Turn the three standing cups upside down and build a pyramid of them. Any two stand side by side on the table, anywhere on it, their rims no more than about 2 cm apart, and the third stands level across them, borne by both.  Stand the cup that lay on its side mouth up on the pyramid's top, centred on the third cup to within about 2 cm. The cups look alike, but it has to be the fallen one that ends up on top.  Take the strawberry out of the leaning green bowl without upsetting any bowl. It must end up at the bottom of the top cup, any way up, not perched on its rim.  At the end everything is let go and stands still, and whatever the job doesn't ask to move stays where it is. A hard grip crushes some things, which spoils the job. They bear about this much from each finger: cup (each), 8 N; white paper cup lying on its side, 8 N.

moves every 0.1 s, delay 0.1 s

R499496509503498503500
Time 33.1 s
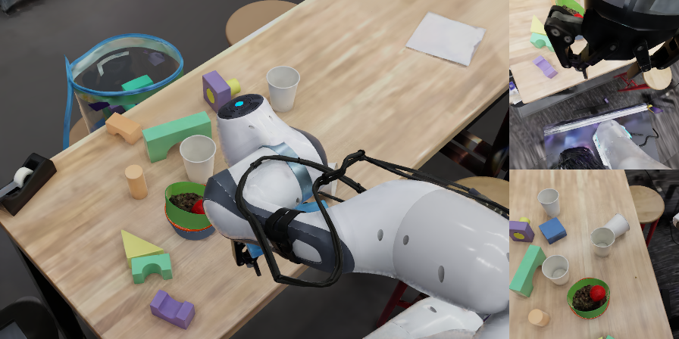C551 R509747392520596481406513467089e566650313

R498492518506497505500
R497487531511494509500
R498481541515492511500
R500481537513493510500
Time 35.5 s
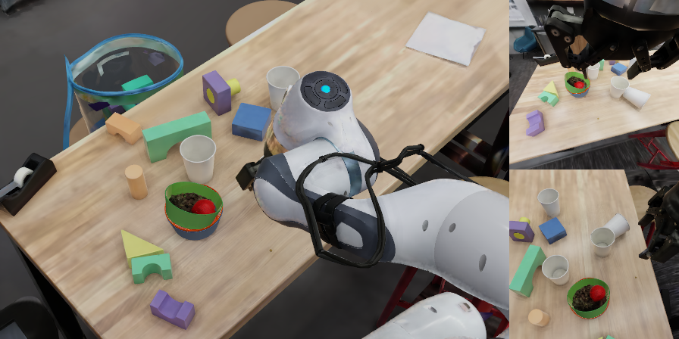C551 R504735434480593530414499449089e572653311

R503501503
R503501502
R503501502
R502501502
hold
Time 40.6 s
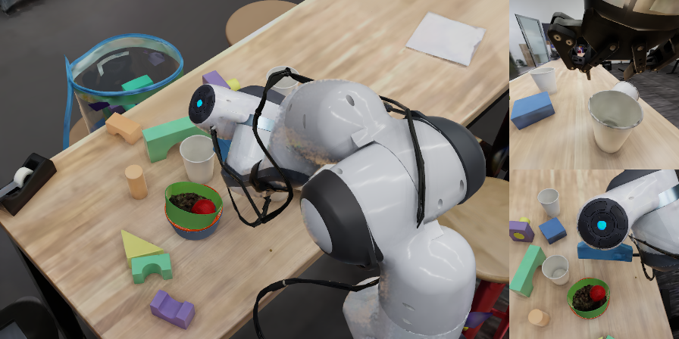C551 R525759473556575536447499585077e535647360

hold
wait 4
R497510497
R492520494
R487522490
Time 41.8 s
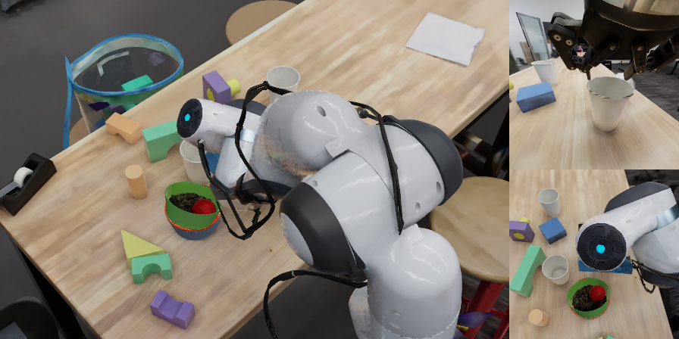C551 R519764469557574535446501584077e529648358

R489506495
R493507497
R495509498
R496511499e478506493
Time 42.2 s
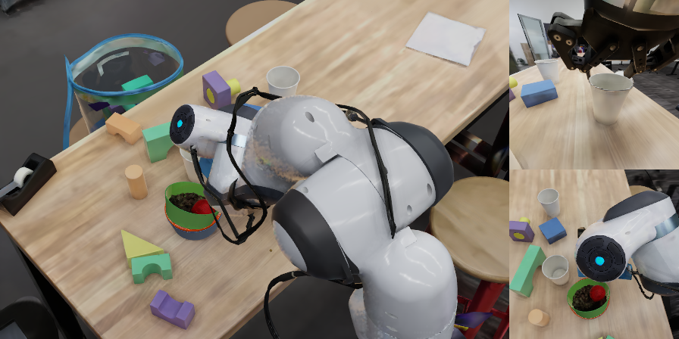C551 R517765467557574536446501584077e526649357

R496514499e476507493
R496513499
R496512499
R495512499
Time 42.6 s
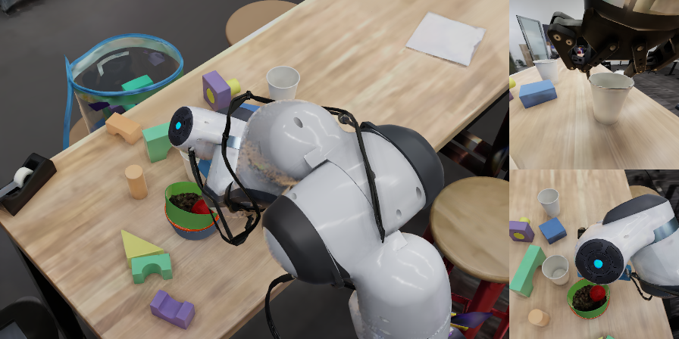C551 R517765467558573536447500585077e524649357

R495511499
R495511499
R495511499499499503500
R496493500499499503500
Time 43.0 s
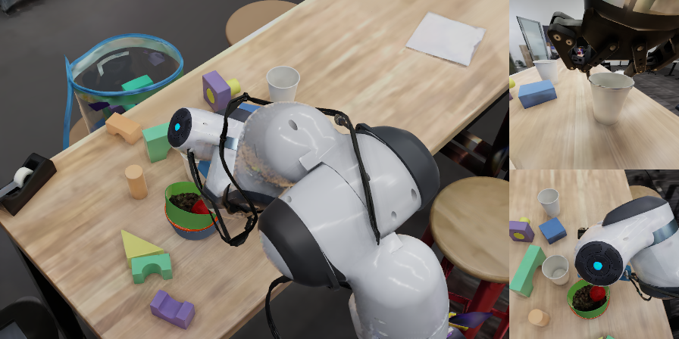C551 R517766467559572536447500585077e523650356

R498476501499499503500
R498476501499499503500
R497484499498499504500
R497497498498500504500
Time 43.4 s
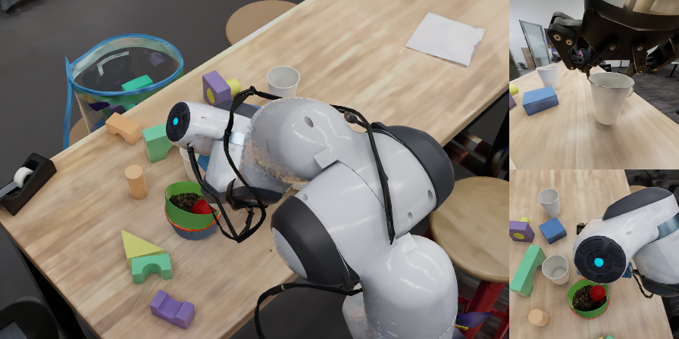C551 R518760468559572537447500584077e527648356

R498501498498500503500e514497506
R498501499
hold
hold
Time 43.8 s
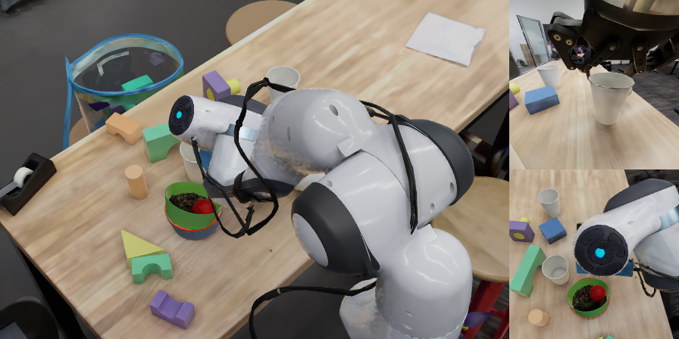C551 R517760468557574536447500585077e532647358

hold
hold
hold
hold
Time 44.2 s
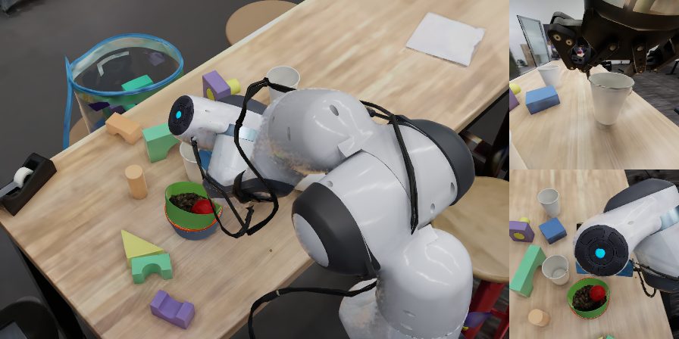C551 R517759468557574536446500584077e532647357

R500490500
R500486500
R500475501499500502500
R504470505496501507500
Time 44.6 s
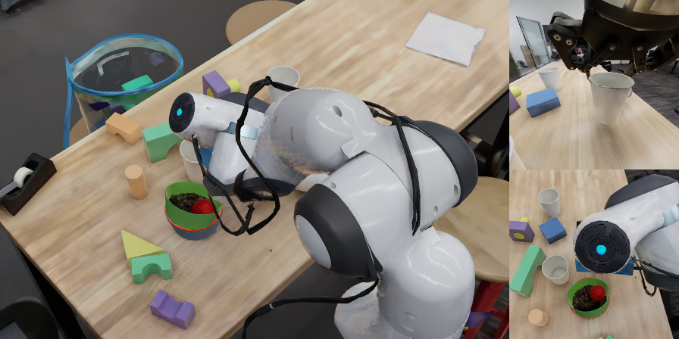C551 R517757468556574536447499585077e533647356

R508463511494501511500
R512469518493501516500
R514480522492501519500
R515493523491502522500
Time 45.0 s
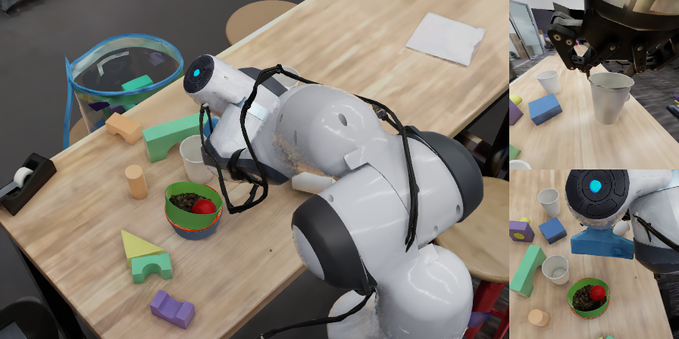C551 R520749470548583529450499587077e533646352

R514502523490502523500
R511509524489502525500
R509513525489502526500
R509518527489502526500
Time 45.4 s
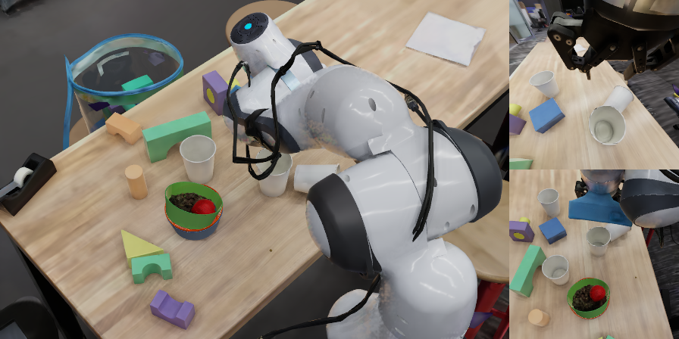C551 R526749476531593518455498589077e538646356

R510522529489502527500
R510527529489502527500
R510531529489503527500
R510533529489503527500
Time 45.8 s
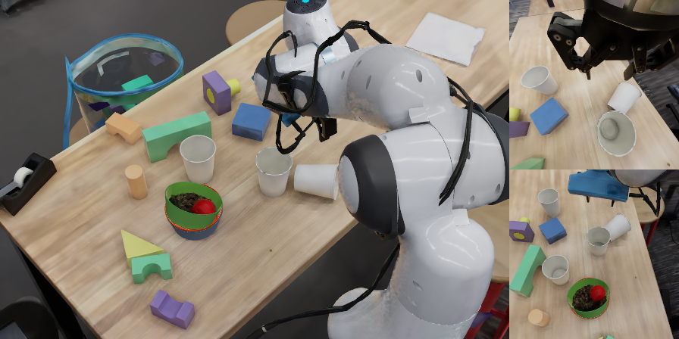C551 R531755482509599507459497591077e550648368

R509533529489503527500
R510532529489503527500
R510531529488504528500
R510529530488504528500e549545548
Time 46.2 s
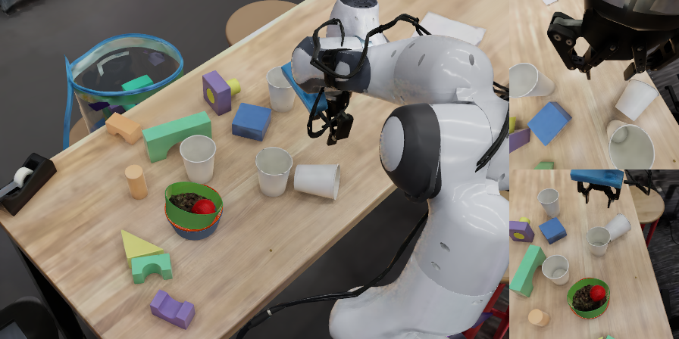C551 R536766488486599496464498593077e565655381

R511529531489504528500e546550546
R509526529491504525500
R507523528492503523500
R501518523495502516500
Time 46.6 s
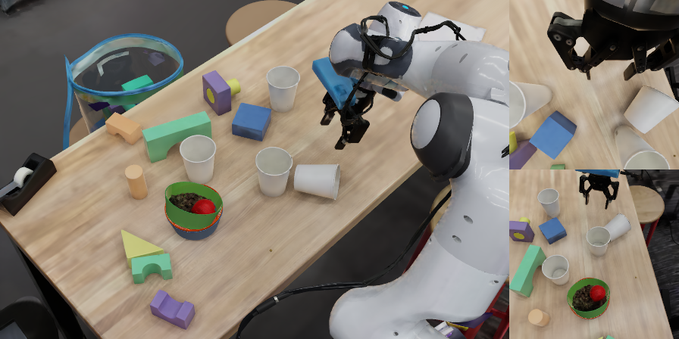C551 R542777494462592486468501595077e578667393

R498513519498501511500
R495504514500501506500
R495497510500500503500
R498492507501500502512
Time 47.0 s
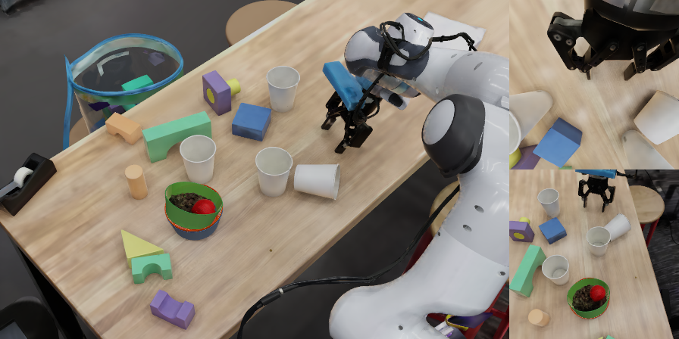C551 R542784497453587483469502595077e583676399

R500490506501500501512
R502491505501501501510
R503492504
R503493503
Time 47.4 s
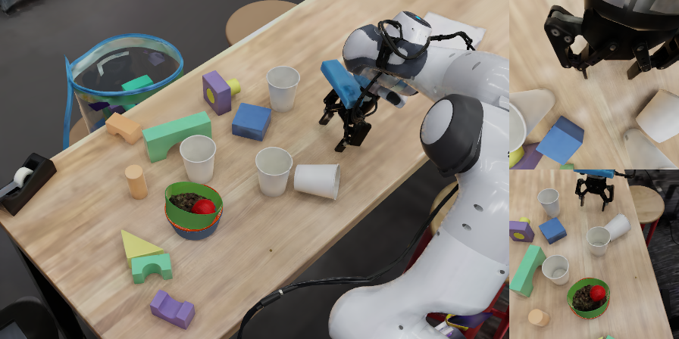C551 R541783498453587484469501595089e583677400

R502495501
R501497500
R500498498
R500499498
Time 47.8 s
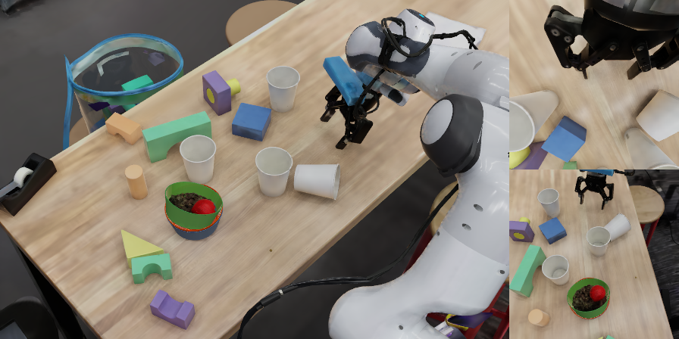C551 R541782499451586484470500595089e583677400

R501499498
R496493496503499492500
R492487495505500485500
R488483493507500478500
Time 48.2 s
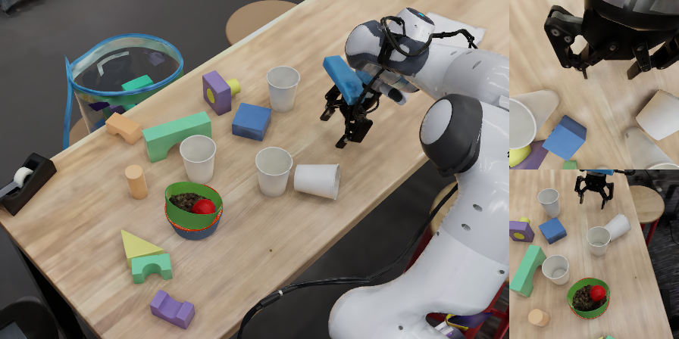C551 R541781500452587485469500595089e582676399

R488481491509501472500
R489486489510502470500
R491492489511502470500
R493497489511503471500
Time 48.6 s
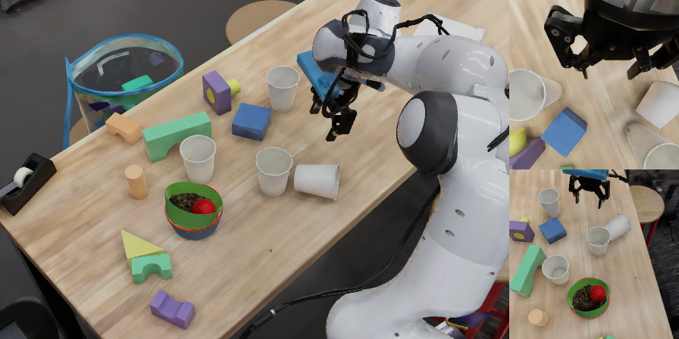C551 R535775499473596490468501595089e572667396

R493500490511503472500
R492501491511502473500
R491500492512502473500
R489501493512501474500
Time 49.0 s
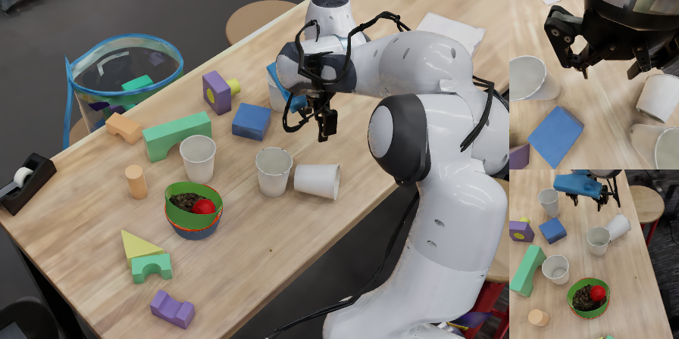C551 R532773496501600498469503595089e561661391

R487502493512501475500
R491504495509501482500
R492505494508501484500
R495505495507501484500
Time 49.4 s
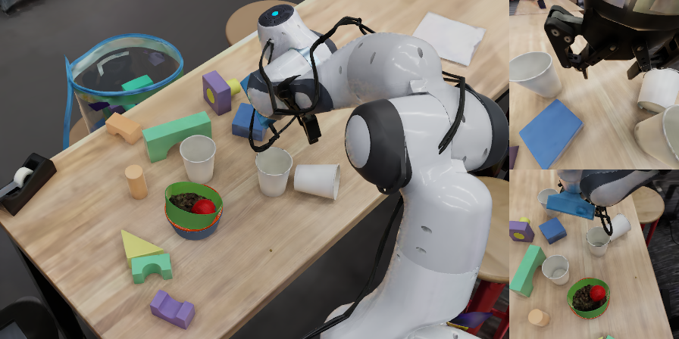C551 R528771495524597506470501595089e553658390

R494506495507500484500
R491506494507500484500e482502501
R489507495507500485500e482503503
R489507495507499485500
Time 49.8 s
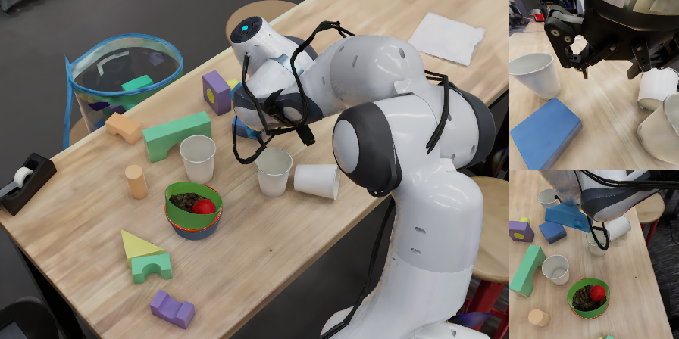C551 R527771494539591511471501596089e548659390

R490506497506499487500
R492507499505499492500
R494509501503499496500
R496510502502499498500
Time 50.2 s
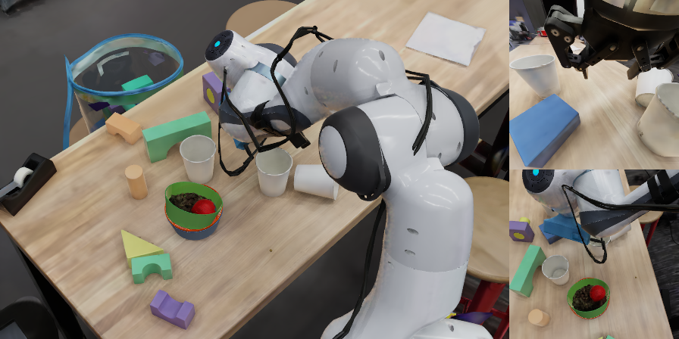C551 R525770492549586514471501596089e544659389

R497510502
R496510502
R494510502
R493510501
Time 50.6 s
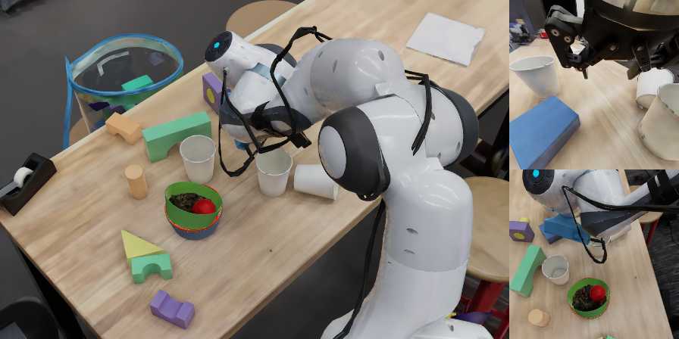C551 R526770493551585515471500596089e544659390

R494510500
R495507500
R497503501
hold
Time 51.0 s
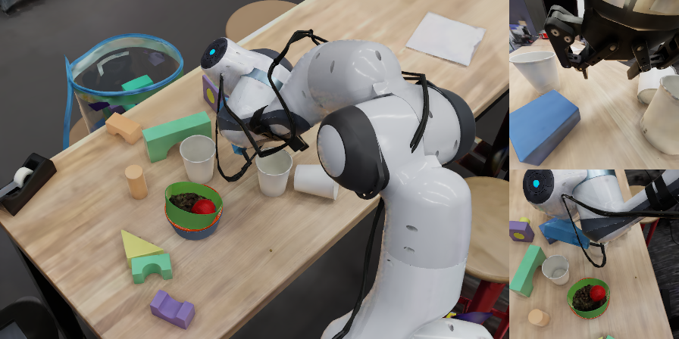C551 R525773493551584515471500596089e544660391

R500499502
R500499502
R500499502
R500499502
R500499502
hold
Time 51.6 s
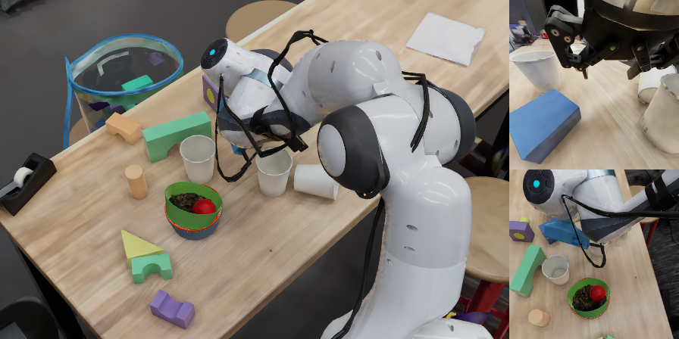C551 R525773493551585516471500596089e544660391

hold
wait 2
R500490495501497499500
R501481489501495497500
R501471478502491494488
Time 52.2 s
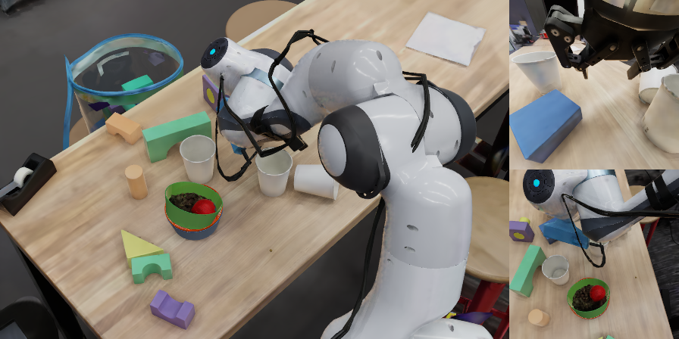C551 R524772493550585517470499595089e544659390

R503465466503487492488
R505469460503486491491
R508476460503487491500
R510484465502489492500
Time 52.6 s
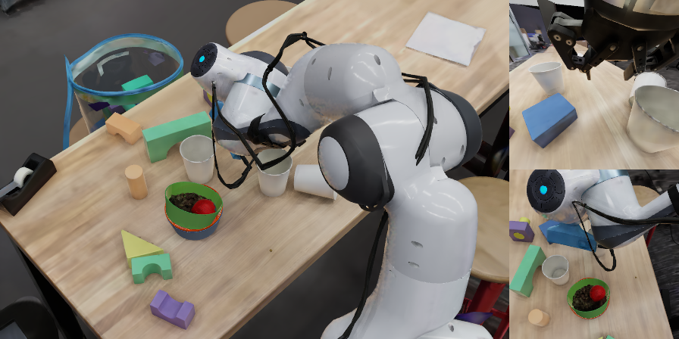C551 R522764488553581525461498592077e543655382

R511490471501490493500
R509494477501492495500
R508495481501493496500
R507495483500494496500
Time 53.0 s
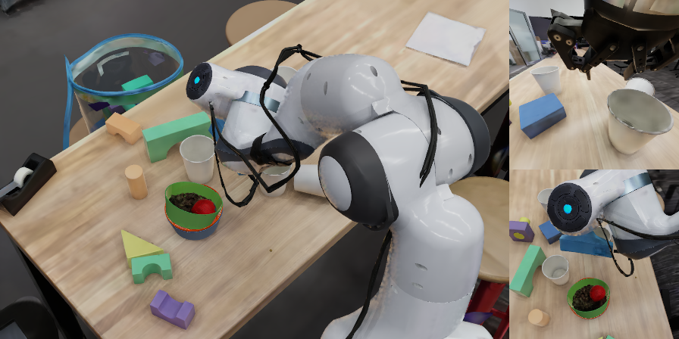C551 R523761481555577531453498588077e542650374

R506495484500494496500
R505495484500494497500
R504495484501494497500
R505495487500495497500
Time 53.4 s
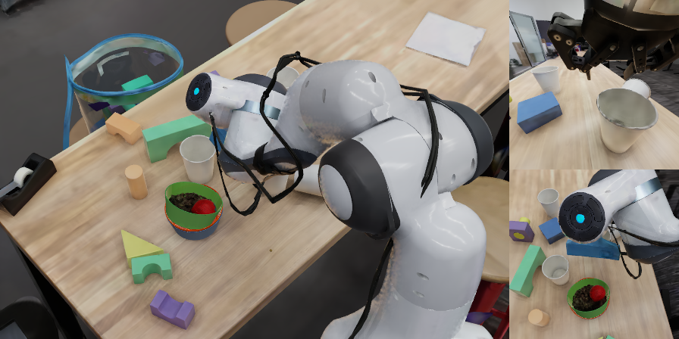C551 R523761478556576534450498586077e541649370

R505495489500496497500
R504496492500497498500
R504497494
R503497495
